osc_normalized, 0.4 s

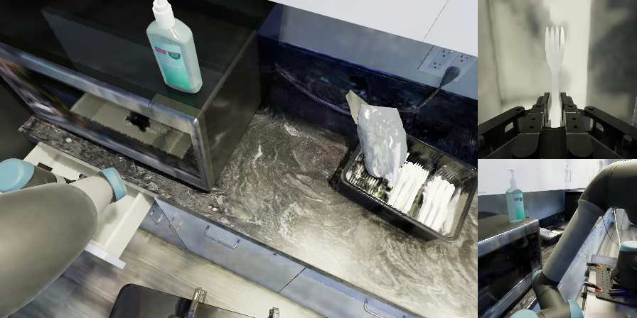R 385 489 124, 20 -4 -98, 96 -20 21, 14. Camera 158 -32 984, 48 11 -87, 23 -97 0

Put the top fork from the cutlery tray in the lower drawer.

[0.072, 0.025, -0.131, -0.009, -0.063, -0.002, 1.00]
